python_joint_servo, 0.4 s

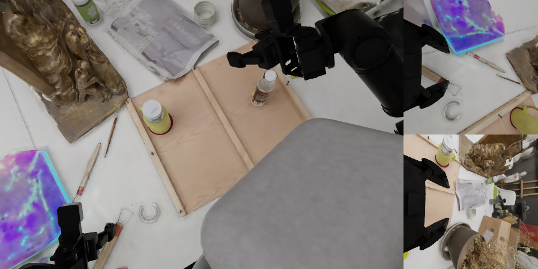R joints -15 -44 5 -126 -95 66 -54, 491 -230 253, 70 12 -70, 17 -99 0, 92. L joints 50 57 23 -135 64 61 23, 243 388 63, 36 4 -93, -31 -94 -16, 84. Camera 155 62 898, 23 -11 -97, -45 -89 0
right.servo_j([-0.255, -0.774, 0.093, -2.202, -1.662, 1.150, -0.942])
right.gripper.move(0.092)
left.servo_j([0.869, 0.993, 0.410, -2.354, 1.122, 1.070, 0.399])
left.gripper.move(0.084)

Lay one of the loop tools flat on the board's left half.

left.servo_j([1.265, 1.125, 0.706, -2.398, 0.984, 1.068, 0.172])
